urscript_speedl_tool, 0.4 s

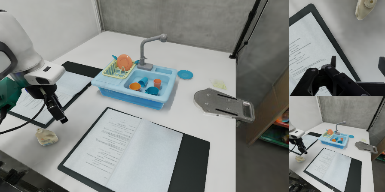R -302 426 353, 8 100 1, -58 4 81, 74. Camera 559, 0 69 73, 100 0 0

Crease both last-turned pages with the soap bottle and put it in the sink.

speedl(in_tool([0.140, 0.023, 0.005, -0.01, -0.05, 0.32]), a=5)
rq_move(40)
